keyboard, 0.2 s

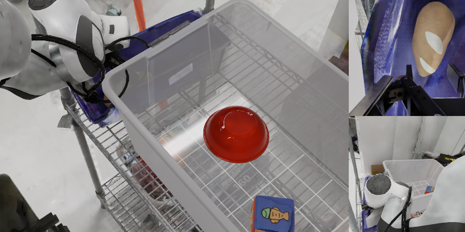R -116 817 665, 31 92 23, -69 5 72, 53. Camera 907, 0 83 55, 100 0 0

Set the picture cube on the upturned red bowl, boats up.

> x1
